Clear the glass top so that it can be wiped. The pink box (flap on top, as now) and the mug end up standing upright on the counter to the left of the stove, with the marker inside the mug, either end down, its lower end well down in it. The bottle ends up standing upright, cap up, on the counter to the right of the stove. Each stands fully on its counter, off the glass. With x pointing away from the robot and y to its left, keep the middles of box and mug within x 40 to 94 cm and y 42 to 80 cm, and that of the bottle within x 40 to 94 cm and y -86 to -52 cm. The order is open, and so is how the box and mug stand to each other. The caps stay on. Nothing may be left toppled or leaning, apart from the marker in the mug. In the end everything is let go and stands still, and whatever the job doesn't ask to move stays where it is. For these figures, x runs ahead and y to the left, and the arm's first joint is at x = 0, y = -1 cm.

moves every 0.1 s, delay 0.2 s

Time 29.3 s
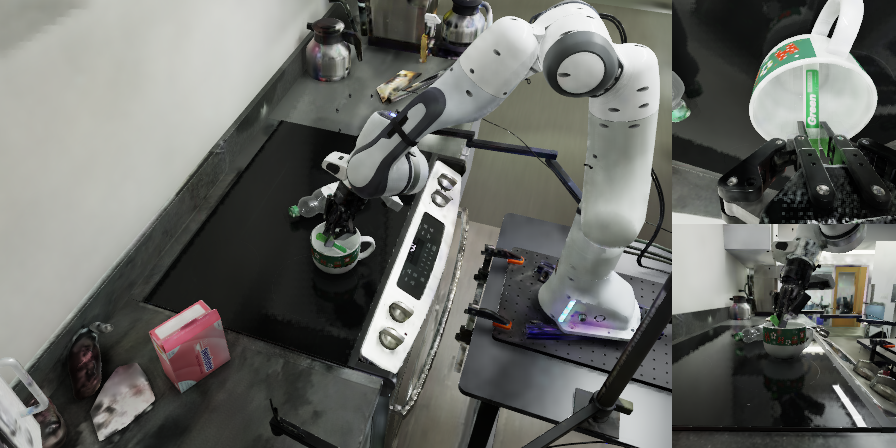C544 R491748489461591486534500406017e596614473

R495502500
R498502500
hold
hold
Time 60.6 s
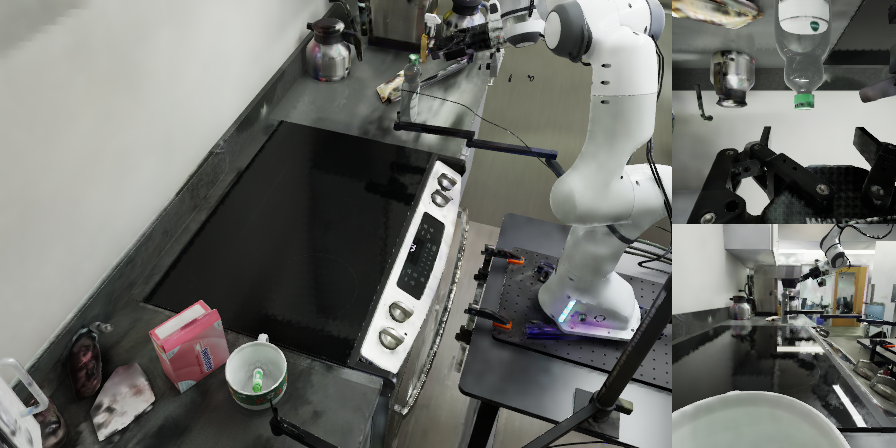C544 R568705643415543531465500406085e627626515

hold
hold
hold
hold
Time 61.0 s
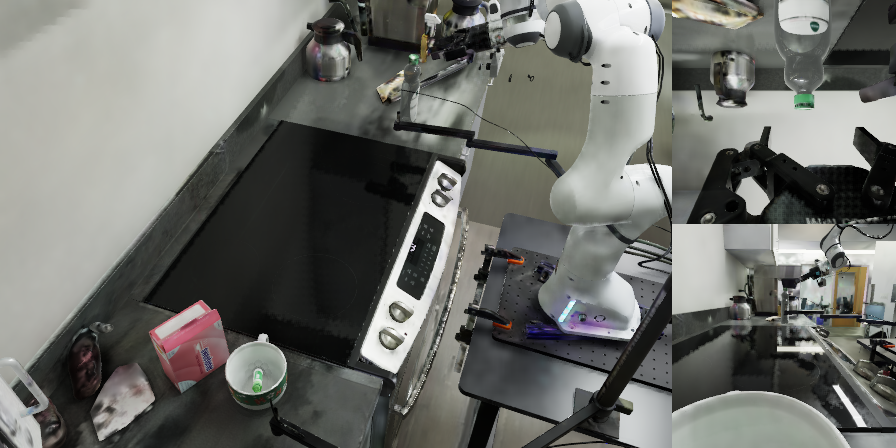C544 R568705643415543531465500406085e627626515

hold
hold
hold
hold
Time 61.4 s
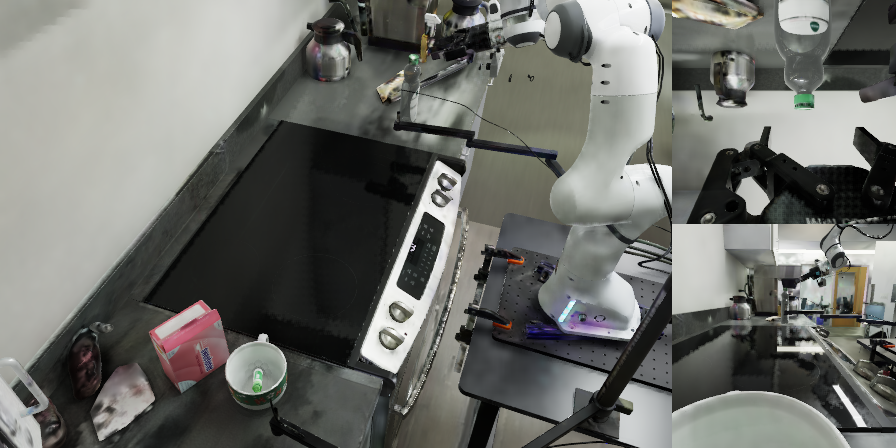C544 R568705643415543531465500406085e627626515

done
